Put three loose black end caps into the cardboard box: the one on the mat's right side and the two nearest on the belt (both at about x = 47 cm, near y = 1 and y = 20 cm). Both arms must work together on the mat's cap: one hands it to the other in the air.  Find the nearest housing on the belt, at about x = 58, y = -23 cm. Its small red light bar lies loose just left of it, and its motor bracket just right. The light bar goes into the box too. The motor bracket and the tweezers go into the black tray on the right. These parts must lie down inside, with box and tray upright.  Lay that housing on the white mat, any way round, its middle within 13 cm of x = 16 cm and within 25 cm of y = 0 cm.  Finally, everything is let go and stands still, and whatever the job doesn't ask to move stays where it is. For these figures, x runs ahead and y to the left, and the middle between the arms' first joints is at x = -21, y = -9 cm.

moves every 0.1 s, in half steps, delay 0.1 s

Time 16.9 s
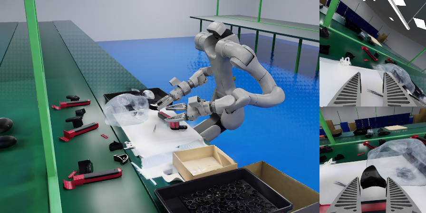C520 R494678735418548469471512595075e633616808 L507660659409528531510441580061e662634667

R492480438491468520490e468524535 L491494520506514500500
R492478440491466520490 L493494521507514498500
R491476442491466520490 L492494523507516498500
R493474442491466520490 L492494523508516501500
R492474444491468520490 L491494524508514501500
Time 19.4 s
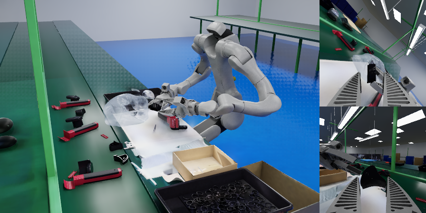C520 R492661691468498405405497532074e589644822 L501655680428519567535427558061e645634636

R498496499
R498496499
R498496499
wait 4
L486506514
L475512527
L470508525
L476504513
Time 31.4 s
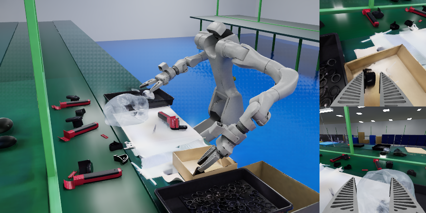C520 R476653754428530438435500576095e618607835 L541685563437577509506493600041e650592617

L449454518496488518500
L444464525496488518500
L441474530494488517500
L437482533496488518500
L437486535496488518500
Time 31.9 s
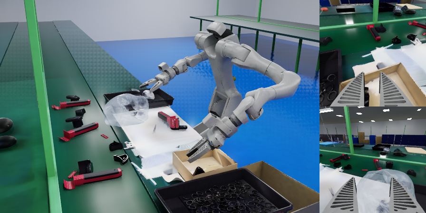C520 R476653754428530438435500576095e618607835 L528676568426568499497499600041e656598622

L437488535497488516500
L436492537497490514500
L437494535495490513500
L437498535495488513500
L436500537498488512500
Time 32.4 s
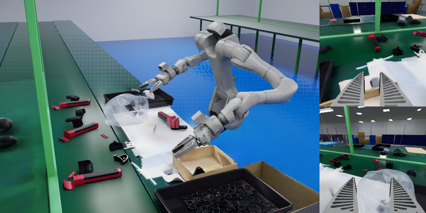C520 R476653754428530438435500576095e618607835 L513676576420558488487502599041e656608626

L435500534499490510500
L435500532497490508500
L435504532498490506500
L435504532500490506500
L434504530501490504500e452554498
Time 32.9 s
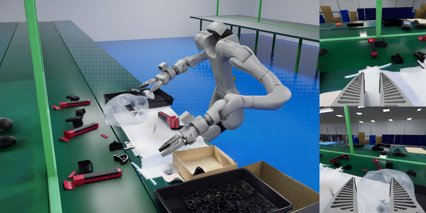C520 R476653754428530438435500576095e618607835 L499679584418554480478503598041e651618627

L434504530501490503500
L432502529500490500500
L432500529502490501500
L430498528503490499500
L430500528503490497500
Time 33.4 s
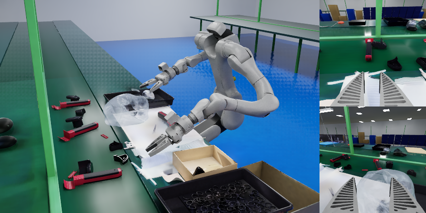C520 R476653754428530438435500576095e618607835 L483683593421555473469502595041e635631626

L431500526503490497500
L431500526505488498500
L433500527506488496500
L430500530506490496500
L453496517504494499500
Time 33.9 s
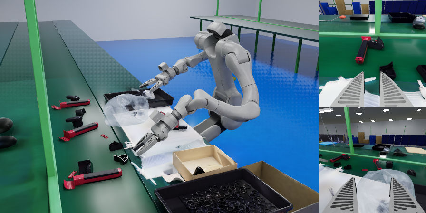C520 R476653754428530438435500576095e618607835 L468687600427560467460502592041e614642628

L460496518505496498500
L462506518505494493500
L458502523504496495500
L472498513e464500500
L479500512503498497500
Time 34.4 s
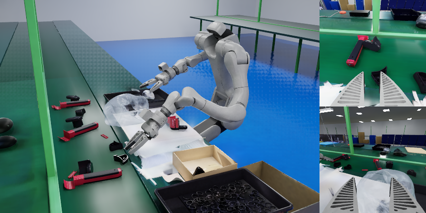C520 R476653754428530438435500576095e618607835 L459687604431564466456501590041e600646631

L478500507503496497500
L476500513503498497500
L481502512503498497500
L486502510
L488502511503500497500
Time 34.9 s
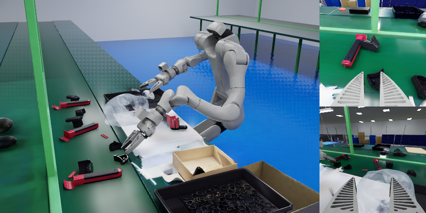C520 R476653754428530438435500576095e618607835 L455688607433566465454500589041e592647633

L488504509
L487502508501498496500
L489502507
L491500507e489494494
L496500505e497494490
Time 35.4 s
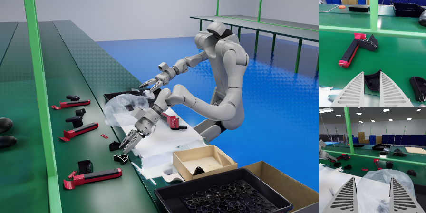C520 R476653754428530438435500576095e618607835 L452689608436568465453501588041e587647634

L498498495
L497498497
hold
hold
hold
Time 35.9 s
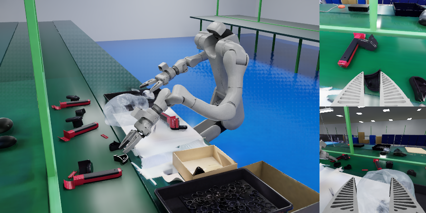C520 R476653754428530438435500576095e618607835 L452689608436568466453501588041e587646633

hold
hold
L487520495503498497540
L476536489505496493540
L479528488504496495534
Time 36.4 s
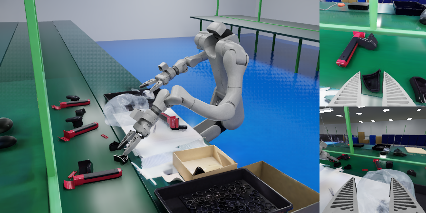C520 R476653754428530438435500576095e618607835 L451690608436569466453500588058e586646633

L483520490503498499515
L484522490500500500507
L489522490
L491518490
L493514491
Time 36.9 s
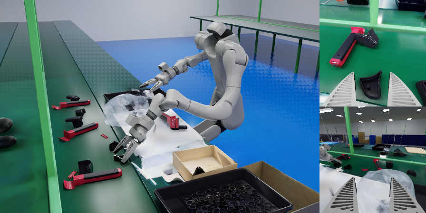C520 R476653754428530438435500576095e618607835 L447697606439571467452500588091e582644632

L494512492
L496506494
L496506494
L494508494
L496510494
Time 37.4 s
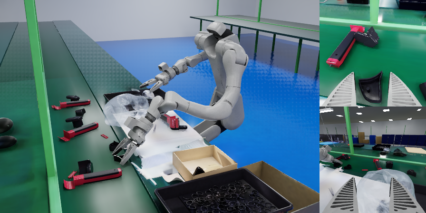C520 R476653754428530438435500576095e618607835 L445701605439571467452500588091e581643631

L496508494
L497504497
hold
hold
hold
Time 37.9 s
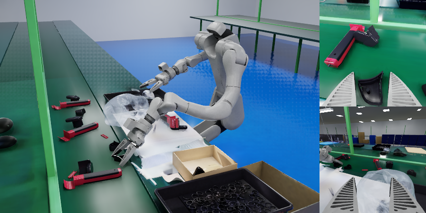C520 R476653754428530438435500576095e618607835 L445702605439571466452500588091e581643631

hold
hold
hold
L500500500500500500460
L500500500500500500460
L500500500500500500462
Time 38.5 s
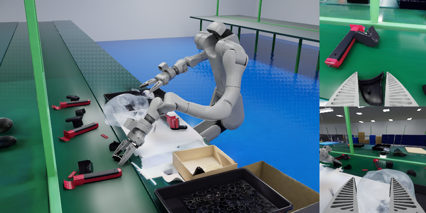C520 R476653754428530438435500576095e618607835 L445702605439571466452500588069e581643631

L500500500500500500470
L500500500500500500470
L500500500500500500470
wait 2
L504482501499500502490
L508462503
L516438510499500504490
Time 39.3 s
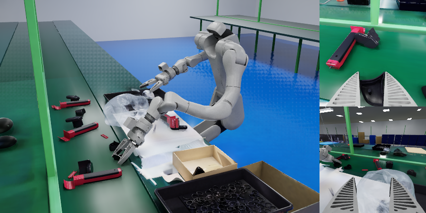C520 R476653754428530438435500576095e618607835 L445699604438570466451500587065e581643631

L519422513496500505490
L512452513
L504486508
L503502503
L504502501
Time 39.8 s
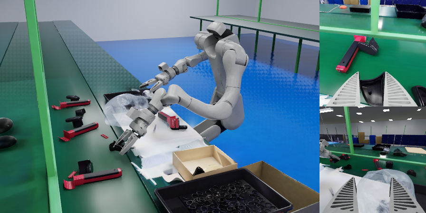C520 R476653754428530438435500576095e618607835 L447688606436568464451500587065e583645632

L504502501
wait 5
L513490492499504504490
L529480483500506506490
L547476476497508508490
L557478478495508507490
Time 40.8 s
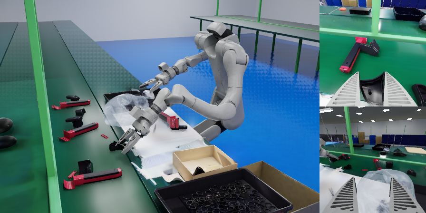C520 R476653754428530438435500576095e618607835 L450686604434567466453499588065e587644631

L564482476495508507490
L563482478497510508490
L563484478497510508490e599462467
L564486480496508505490e597456471
L567486479497508503490
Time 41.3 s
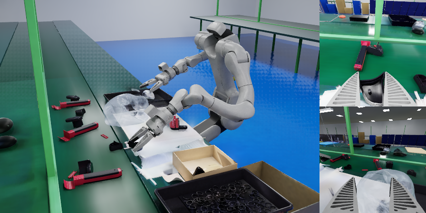C520 R476653754428530438435500576095e618607835 L464679598427561469460498592065e609640624

L566486481497510503490
L566490483497508503490
L567492484497508501490
L567494486498508499490
L567494486498506499490
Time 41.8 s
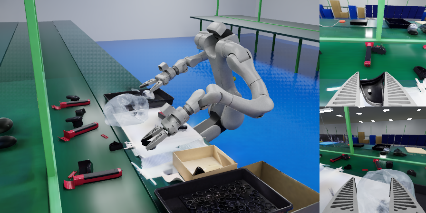C520 R476653754428530438435500576095e618607835 L482673592422557473467499594065e632629622

L567496486498506499490
L569498486498506499490
L568500488499506497490
L570500489499506496490
L569500486
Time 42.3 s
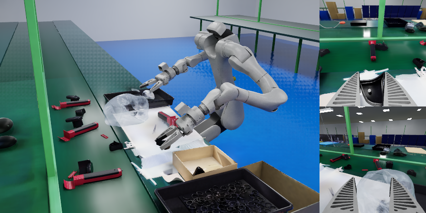C520 R476653754428530438435500576095e618607835 L496670588421557476471501596065e647621626

L569502486499504497490
L570506489499504497490
L570510489501504496490
L569518486501504496490
L566526483499504496490
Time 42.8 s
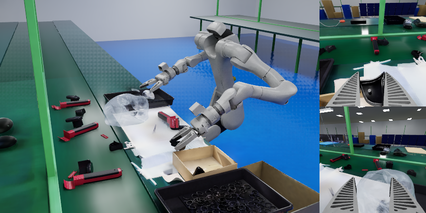C520 R476653754428530438435500576095e618607835 L515670584422559479476502597065e661612633

L557542484
L548552485501502496490
L531558492
L515552493
L506542496500502500490
